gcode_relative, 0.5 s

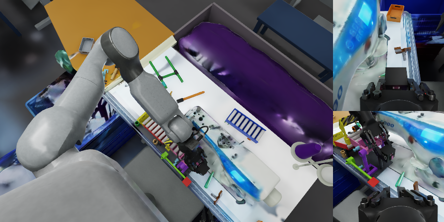R 204 -196 124, 55 51 -66, 68 -74 0, 18. L 316 -79 85, 1 -62 -79, -100 -3 0, 44. Camera 137 -34 1086, 24 25 -94, 73 -69 0

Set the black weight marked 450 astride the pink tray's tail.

T1 G91 G1 X0.0 Y0.0 Z0.0 A0.0 B0.0 C0.0 S19.0
T2 G91 G1 X-0.2 Y-1.1 Z-6.9 A0.0 B0.0 C0.0 S0.0
